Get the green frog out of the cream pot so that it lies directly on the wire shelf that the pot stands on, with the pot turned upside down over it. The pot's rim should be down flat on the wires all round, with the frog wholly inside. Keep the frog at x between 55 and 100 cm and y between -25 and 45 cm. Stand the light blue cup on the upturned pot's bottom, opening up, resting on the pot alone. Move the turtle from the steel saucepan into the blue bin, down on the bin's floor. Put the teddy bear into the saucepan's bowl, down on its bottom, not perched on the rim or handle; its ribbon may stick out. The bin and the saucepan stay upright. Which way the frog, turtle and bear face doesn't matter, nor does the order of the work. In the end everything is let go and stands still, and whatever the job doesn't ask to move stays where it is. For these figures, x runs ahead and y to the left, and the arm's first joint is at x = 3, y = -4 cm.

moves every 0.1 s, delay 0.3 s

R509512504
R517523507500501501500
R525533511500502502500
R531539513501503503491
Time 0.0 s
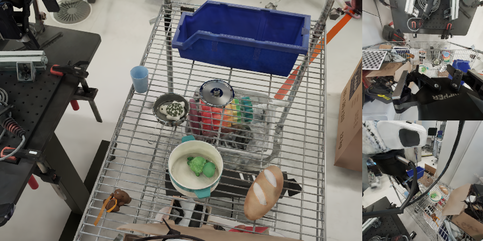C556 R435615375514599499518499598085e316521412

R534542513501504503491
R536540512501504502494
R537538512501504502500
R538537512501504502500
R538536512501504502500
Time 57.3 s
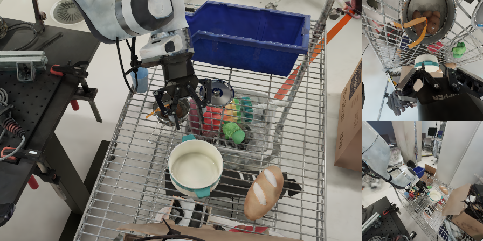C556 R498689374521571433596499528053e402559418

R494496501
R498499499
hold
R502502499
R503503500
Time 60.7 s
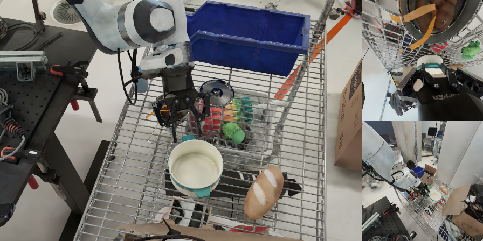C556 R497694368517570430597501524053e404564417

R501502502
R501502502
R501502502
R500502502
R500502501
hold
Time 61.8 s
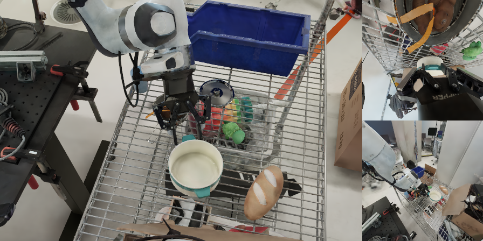C556 R497696368516571431597500523051e405565416

R500500500500500500470
R500500500500500500475
R500500500500500500475
R500500500500500500475
hold
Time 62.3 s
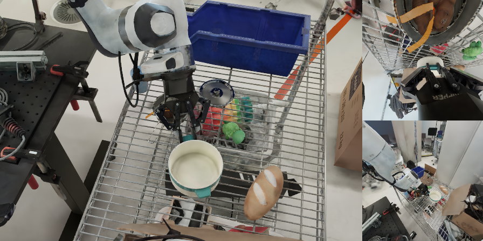C556 R497696368516571431597500523025e405564416

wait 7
R501481500498496499490
R502462500497493498490
R505443501494487497490
R506430504492483496490
R505425506492481496490
R504426508492481495490
R504429509493481495490
R505431509493481495490
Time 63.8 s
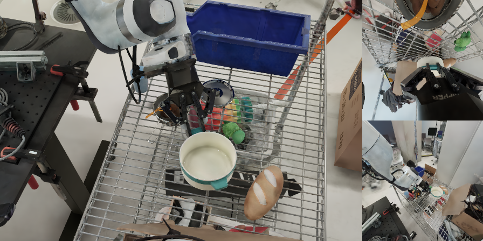C556 R503684367527566430594498535025e402559417

R499451507486474512490
R493470506477467528490
R489486505470461541490
R489493504466458547490
R490494504465456549490
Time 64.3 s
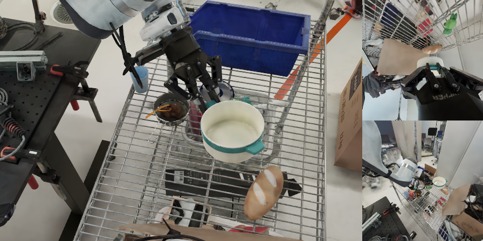C556 R509662368546558433580506560025e394548418

R492493503464455550490
R493492503464455551490
R493491503464455551490
R493491503463454551490
R493491503463454551490
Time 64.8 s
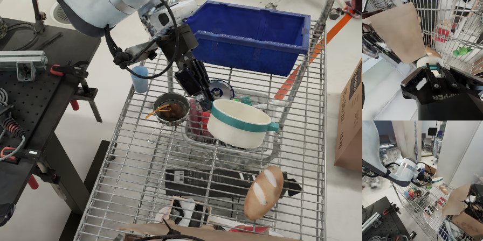C556 R508661369547558433519567572025e392547418

R493491503463454551490
R493491503464455551490
R493491503464455551490
R493491503464455551490
R493491503464455551490
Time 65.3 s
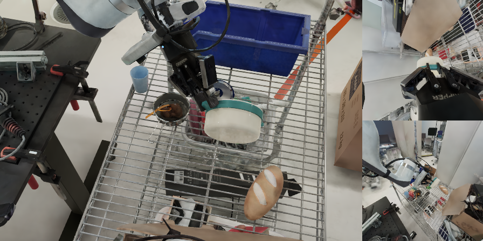C556 R508661369547558433439576523025e392547418

R493491503464455551490
R507496506471463534490
R522501510479470518490
R529504511487477506490
R538509512490480500490
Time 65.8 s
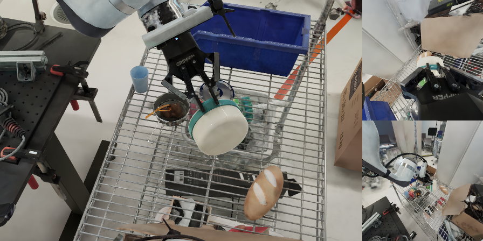C556 R508661369547558433413519455025e393547418

R545513511491481496490
R544513509494483495490
R547515509495483494490
R549516509495482493490
R541515507496486494490
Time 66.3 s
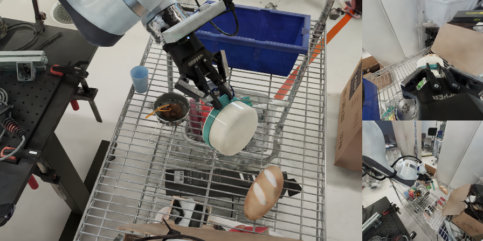C556 R518663373560551439429500430025e396552419

R532516506498490495490
R521517505500494497490
R514516505502496497490
R502514510505498501490
R490516515508499505490
